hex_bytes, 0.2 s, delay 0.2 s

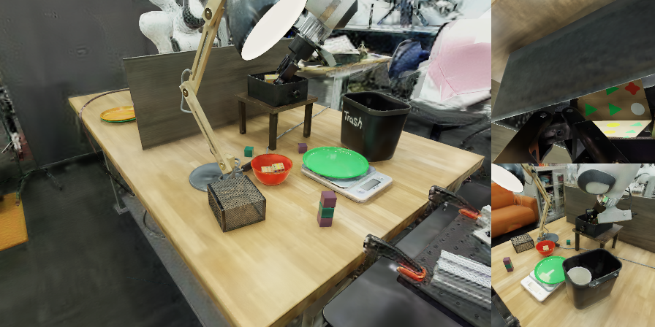R 89 246 953, -59 81 1, 0 1 -100, 56. Camera 434, -1 49 87, 100 2 0

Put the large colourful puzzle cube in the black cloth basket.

7FC7F08038087F87FBBFF
